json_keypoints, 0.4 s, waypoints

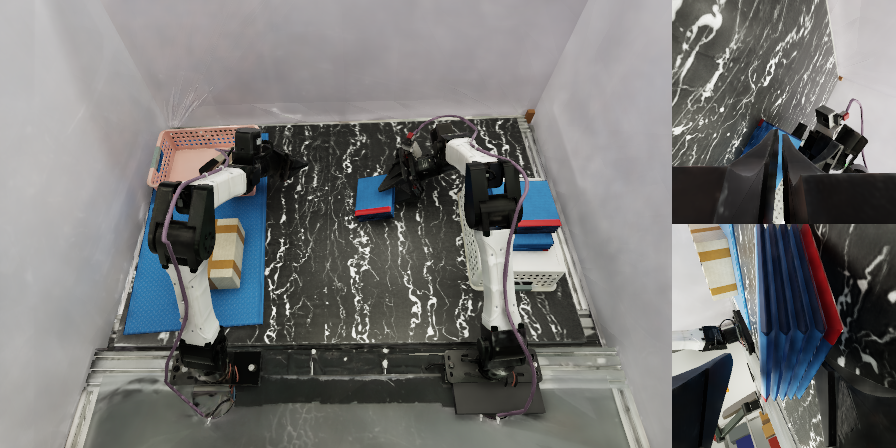R 442 -105 56, -3 90 -44, 4 -44 -90, 66. L 515 125 106, 68 -47 -56, 47 -32 83, 0. Camera -200 -12 960, 52 4 -85, 0 -100 -5
{"right": {"points": [446.0, -212.8, 108.3, 440.7, -86.2, 94.6, 444.0, -123.6, 17.2]}, "left": {"points": [433.6, 181.4, 173.4, 519.9, 122.0, 113.9, 510.6, 128.4, 97.4]}}

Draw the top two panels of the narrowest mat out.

{"right": {"points": [446.5, -255.0, 119.6, 443.0, -128.5, 104.8, 444.0, -166.4, 28.1]}, "left": {"points": [433.5, 181.3, 173.4, 519.8, 121.8, 114.0, 510.5, 128.2, 97.5]}}
